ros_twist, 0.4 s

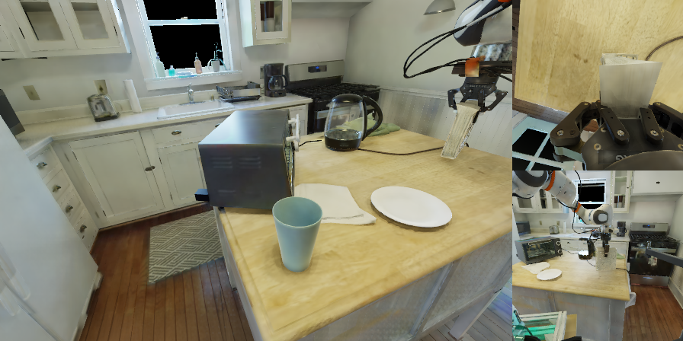R 419 -511 148, -1 1 -100, 100 0 -1, 42. Camera 295 483 379, 71 -53 -47, -63 -78 -7

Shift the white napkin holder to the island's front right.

twist: {linear: {x: -0.001, y: -0.001, z: 0.000}, angular: {x: 0.00, y: 0.00, z: 0.00}}
gripper: {position: 0.002}
